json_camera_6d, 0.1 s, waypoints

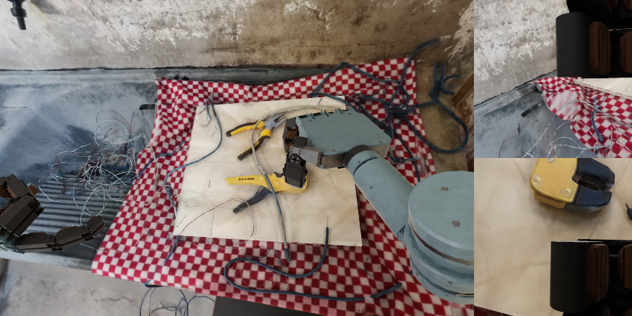R 120 16 485, -7 73 67, -25 64 -72, 80, tips -76 -63 116, -94 -152 119, -75 -173 114, -14 -81 61, 5 -92 53. L -352 67 476, 18 -70 69, 98 7 -18, 147, tips -81 47 121, -118 210 87, -92 222 82, -12 82 61, 8 92 53. Camera 604, -16 -41 -90
{"right": {"position": [0.120, 0.016, 0.485], "rotation": [0.966, 0.219, -0.138, -0.249, 0.642, -0.725], "gripper": 0.080, "thumb": [-0.076, -0.063, 0.116], "index": [-0.094, -0.152, 0.119], "middle": [-0.075, -0.173, 0.114], "ring": [-0.014, -0.081, 0.061], "little": [0.005, -0.092, 0.053]}, "left": {"position": [-0.352, 0.067, 0.476], "rotation": [-0.077, -0.706, -0.704, 0.981, 0.073, -0.181], "gripper": 0.147, "thumb": [-0.081, 0.047, 0.121], "index": [-0.118, 0.210, 0.087], "middle": [-0.092, 0.222, 0.082], "ring": [-0.012, 0.082, 0.061], "little": [0.008, 0.092, 0.053]}}

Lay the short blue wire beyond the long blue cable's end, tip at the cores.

{"right": {"position": [0.140, 0.020, 0.480], "rotation": [0.965, 0.217, -0.145, -0.253, 0.643, -0.723], "gripper": 0.080, "thumb": [-0.076, -0.064, 0.116], "index": [-0.094, -0.151, 0.119], "middle": [-0.074, -0.170, 0.114], "ring": [-0.014, -0.082, 0.062], "little": [0.005, -0.092, 0.053]}, "left": {"position": [-0.352, 0.067, 0.476], "rotation": [-0.079, -0.706, -0.704, 0.981, 0.071, -0.182], "gripper": 0.147, "thumb": [-0.081, 0.047, 0.121], "index": [-0.118, 0.210, 0.087], "middle": [-0.092, 0.222, 0.082], "ring": [-0.012, 0.082, 0.061], "little": [0.008, 0.092, 0.053]}}
